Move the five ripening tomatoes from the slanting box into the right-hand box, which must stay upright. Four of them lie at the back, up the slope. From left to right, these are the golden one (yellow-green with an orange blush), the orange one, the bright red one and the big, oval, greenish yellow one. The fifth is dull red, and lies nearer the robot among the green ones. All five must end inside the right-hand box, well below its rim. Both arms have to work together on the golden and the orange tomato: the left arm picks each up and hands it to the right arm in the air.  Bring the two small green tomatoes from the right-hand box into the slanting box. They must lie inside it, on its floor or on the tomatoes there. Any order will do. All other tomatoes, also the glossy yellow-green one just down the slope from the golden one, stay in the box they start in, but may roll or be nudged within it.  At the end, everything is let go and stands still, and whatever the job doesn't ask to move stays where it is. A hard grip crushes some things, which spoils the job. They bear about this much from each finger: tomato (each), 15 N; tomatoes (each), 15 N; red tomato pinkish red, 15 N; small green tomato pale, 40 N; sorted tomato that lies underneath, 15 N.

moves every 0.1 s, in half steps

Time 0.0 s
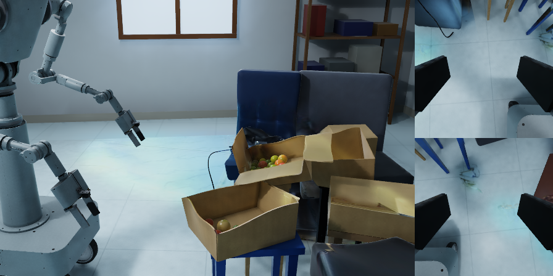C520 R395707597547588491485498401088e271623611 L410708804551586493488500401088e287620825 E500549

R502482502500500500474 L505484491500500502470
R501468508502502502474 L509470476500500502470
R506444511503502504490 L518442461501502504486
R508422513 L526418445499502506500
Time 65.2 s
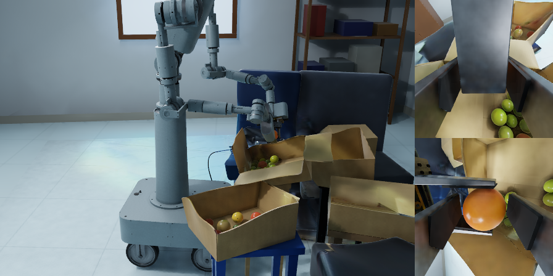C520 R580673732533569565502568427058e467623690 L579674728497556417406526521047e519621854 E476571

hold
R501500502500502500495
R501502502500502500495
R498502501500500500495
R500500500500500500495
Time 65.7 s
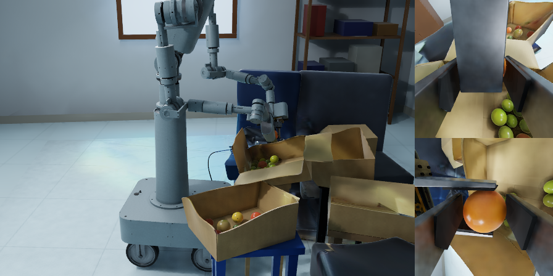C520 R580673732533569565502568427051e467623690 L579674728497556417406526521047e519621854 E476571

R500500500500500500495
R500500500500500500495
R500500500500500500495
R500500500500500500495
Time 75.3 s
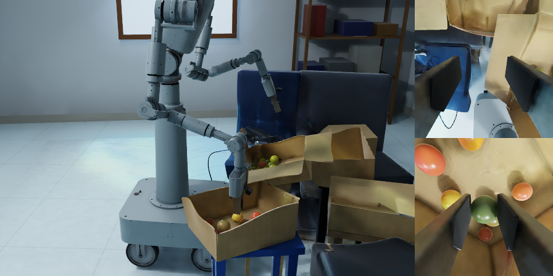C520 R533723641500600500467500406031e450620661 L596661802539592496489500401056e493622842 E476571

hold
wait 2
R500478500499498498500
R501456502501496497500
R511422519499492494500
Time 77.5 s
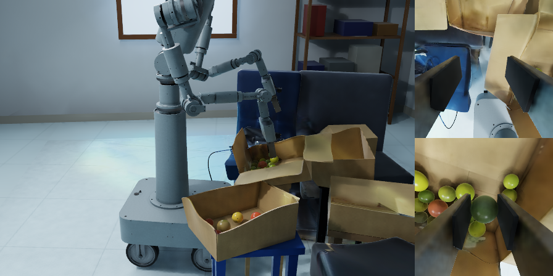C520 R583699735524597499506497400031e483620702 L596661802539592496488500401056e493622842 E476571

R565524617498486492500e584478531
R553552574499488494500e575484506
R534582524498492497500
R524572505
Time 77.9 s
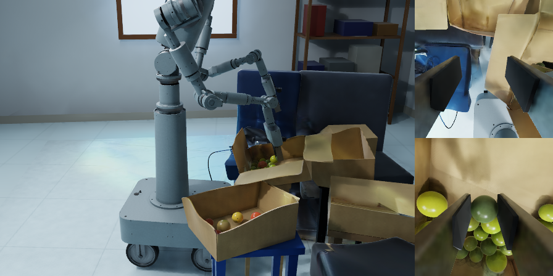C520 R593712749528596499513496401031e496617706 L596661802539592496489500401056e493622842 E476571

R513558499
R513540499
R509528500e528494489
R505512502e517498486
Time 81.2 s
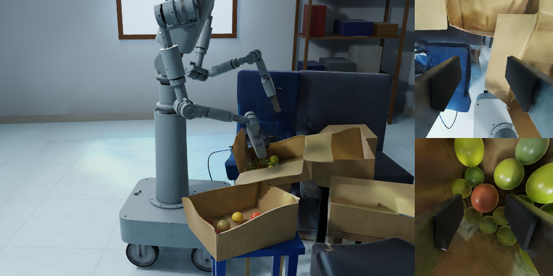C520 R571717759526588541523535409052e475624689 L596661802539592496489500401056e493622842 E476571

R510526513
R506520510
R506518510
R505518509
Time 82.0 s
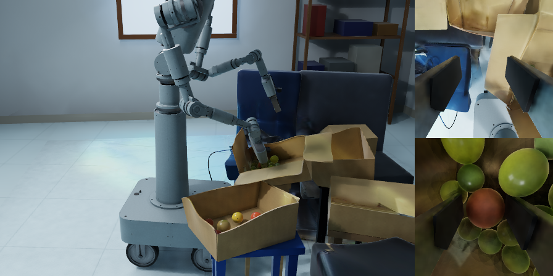C520 R574725762526588541523535409052e481623692 L596661802539592496489500401056e493622842 E476571

hold
hold
R501500497500498500495
R503500496500498500495
R503500496500500500495
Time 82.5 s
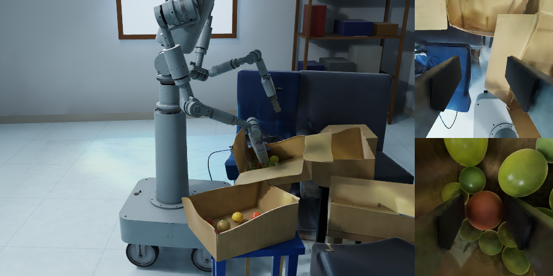C520 R574724762526587541524536410047e481623692 L596661802539592496489500401056e493622842 E476571

R500500500500500500495
R500500500500500500495
hold
hold
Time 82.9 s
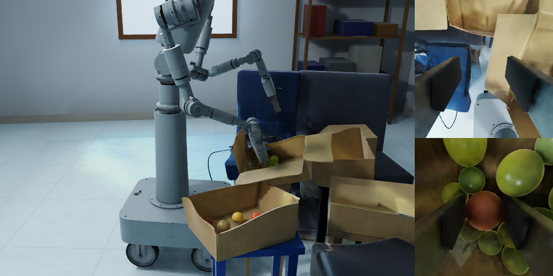C520 R574724762526587541524536410045e481623692 L596661802539592496489500401056e493622842 E476571

hold
R496484493500500500508
R492470486
R487458477
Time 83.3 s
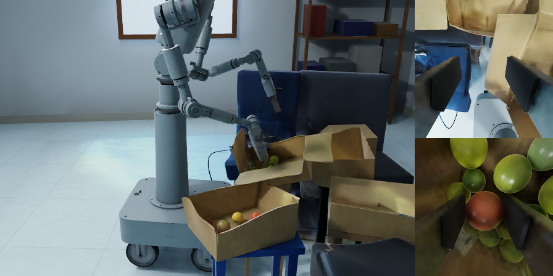C520 R574721761526587541525536410045e479624690 L596661802539592496489500401056e493622842 E476571

R483448473
R482440471
R482436467
R487454477
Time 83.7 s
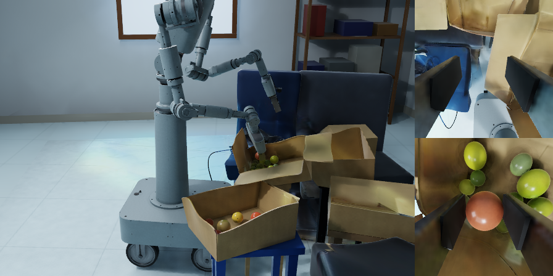C520 R569707755526587541525536410045e471625685 L596661802539592496489500401056e493622842 E476571

R492472486
R496486493
R499496498
hold
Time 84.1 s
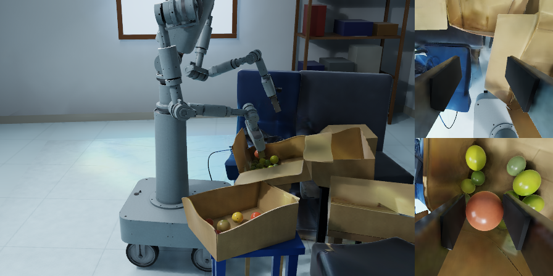C520 R568705753526587541525535410045e469625683 L596661802539592496489500401056e493622842 E476571

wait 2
R497488483498502501500
R491474468499504503500
R483476429498508505500
R474484391498512508500
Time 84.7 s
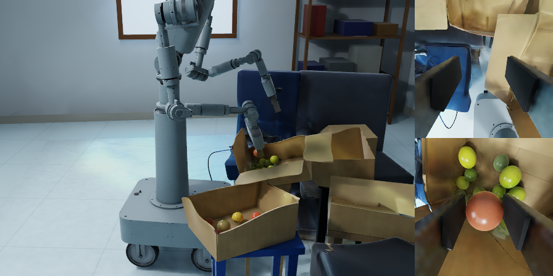C520 R566700746525588540521536409045e466625679 L596661802539592496489500401056e493622842 E476571

R469492373496512509500
R466498368496512509500
R465498364496514509500
R465500362496512509500
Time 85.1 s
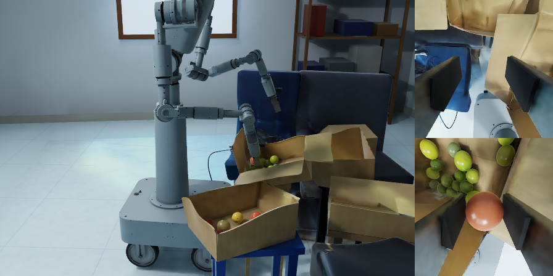C520 R558699714522591535508534406045e457622663 L596661802539592496489500401056e493622842 E476571

R466502365498512508500
R465502364496512509500
R465502366496512509500
R466500365498512508500
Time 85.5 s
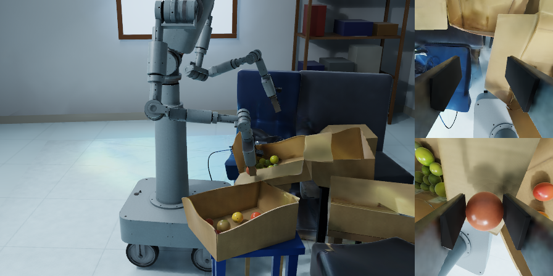C520 R551699686519593532497533406045e450618650 L596661802539592496489500401056e493622842 E476571

R464500365498510508500
R465500366496510509500e477474451
R465506366496512509500e483476457
R465510366497514511500
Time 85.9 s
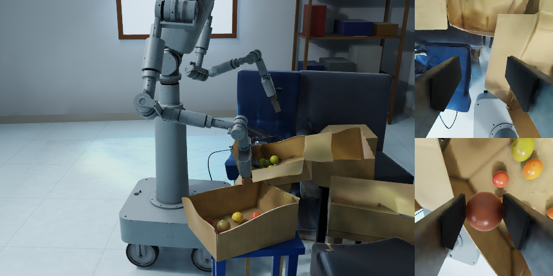C520 R543700657515595528487530406045e446613639 L596661802539592496489500401056e493622842 E476571

R467534374495516512500
R472556383495516512500
R482592435497514511500
R495622482499512510500
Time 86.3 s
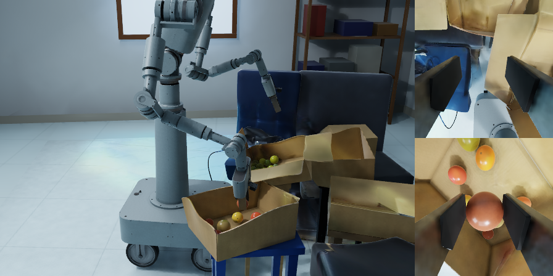C520 R538716637509597524473525407045e449612636 L596661802539592496489500401056e493622842 E476571

R501614511500510509500
R504602519499508507500
R508578518
R503558517
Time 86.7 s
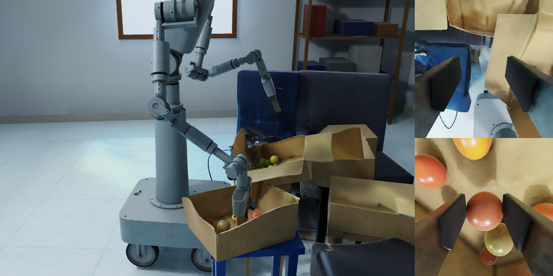C520 R538735639506597523468524408045e459617642 L596661802539592496489500401056e493622842 E476571

R505540513
R506530510
R505516504
hold
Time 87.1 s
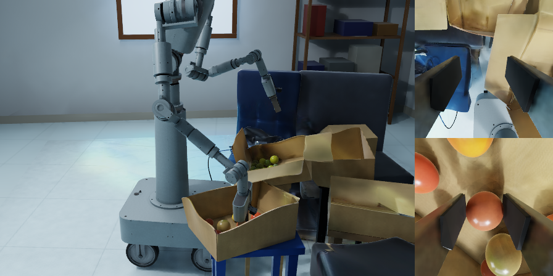C520 R539741641506597523468524408045e463618645 L596661802539592496489500401056e493622842 E476571

hold
hold
hold
R500500500500500500514
R500500500500500500509
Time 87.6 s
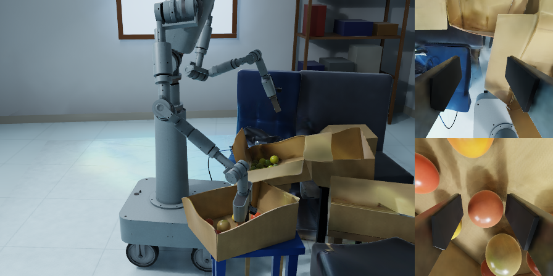C520 R539741641506597523468524408055e463618645 L596661802539592496489500401056e493622842 E476571

hold
hold
hold
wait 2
R497478495
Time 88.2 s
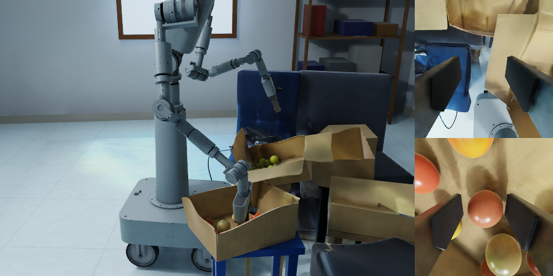C520 R539740641506597523468524408054e462618644 L596661802539592496489500401056e493622842 E476571

R497456490
R494426481
R493402479
R497386483
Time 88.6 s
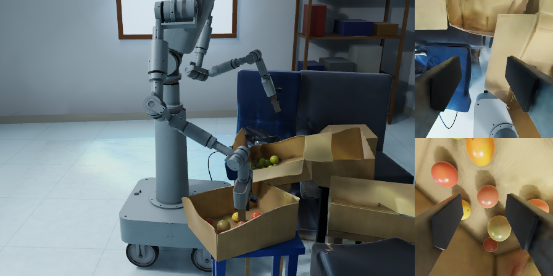C520 R539723638506597523469524408054e455615639 L596661802539592496489500401056e493622842 E476571

R497380490
R499398494
R498420497
R497444499
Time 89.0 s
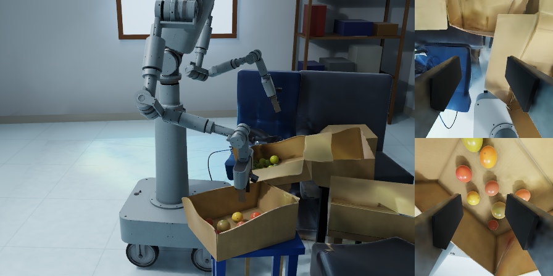C520 R538704638506597523469524408054e448611633 L596661802539592496489500401056e493622842 E476571

R501466497
R499484498
hold
hold
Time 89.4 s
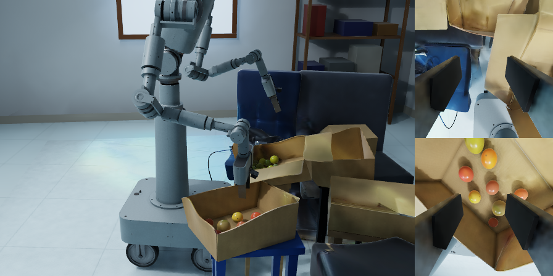C520 R538699638507597523469524408054e447610632 L596661802539592496489500401056e493622842 E476571

hold
hold
hold
hold
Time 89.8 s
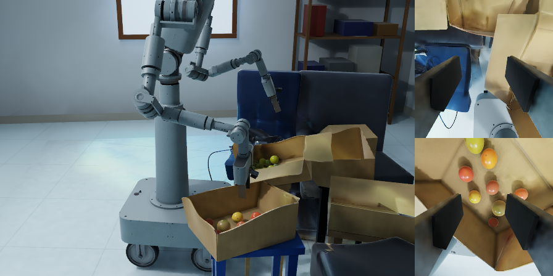C520 R538699638507597523469524408054e447610632 L596661802539592496489500401056e493622842 E476571

hold
hold
hold
hold
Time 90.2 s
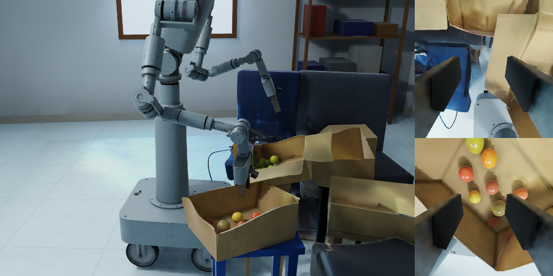C520 R538699638507597523469524408054e447610632 L596661802539592496489500401056e493622842 E476571

hold
hold
hold
hold
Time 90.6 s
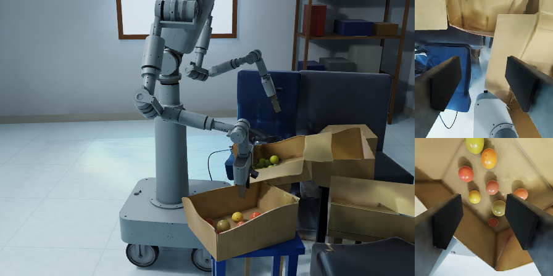C520 R538699638507597523469524408054e447610632 L596661802539592496489500401056e493622842 E476571

done
